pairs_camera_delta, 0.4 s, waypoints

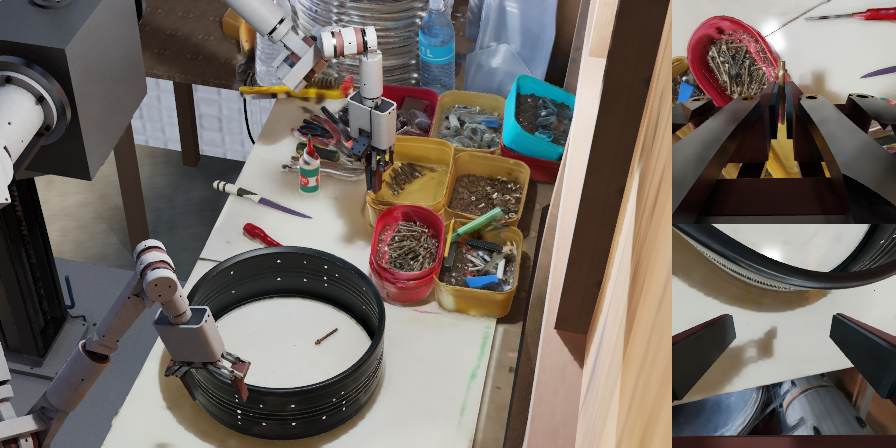R -186 280 1770, 26 74 62, 93 -2 -36, 78. L 72 -76 2069, 5 75 66, -78 -38 49, 5. Camera 1559, 0 -73 -68

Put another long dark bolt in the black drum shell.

R: position x=+0 y=+0 z=+0 rotation rx=+0.0 ry=+0.1 rz=+0.0 | L: position x=-82 y=+83 z=-92 rotation rx=-2.8 ry=-6.0 rz=-1.6 grip=-3
